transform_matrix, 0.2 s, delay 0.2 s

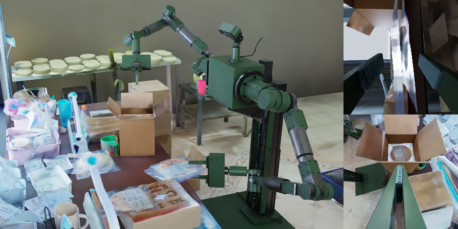R 425 -287 317, 18 62 -77, 96 -28 0, 0. L 310 206 16, 87 -49 -5, -5 1 -100, 63. Camera 946 1676 868, -32 -88 -34, -94 34 0
right matrix: 0.216 0.960 0.178 0.425 0.734 -0.280 0.619 -0.287 0.644 -0.003 -0.765 0.317; gripper: 0.000
left matrix: -0.493 -0.046 0.869 0.310 -0.870 0.013 -0.493 0.206 0.011 -0.999 -0.046 0.016; gripper: 0.063

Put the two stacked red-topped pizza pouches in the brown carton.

right matrix: 0.217 0.960 0.178 0.425 0.735 -0.281 0.618 -0.287 0.643 -0.004 -0.766 0.317
left matrix: -0.493 -0.044 0.869 0.317 -0.870 0.016 -0.493 0.202 0.008 -0.999 -0.046 0.016; gripper: 0.062
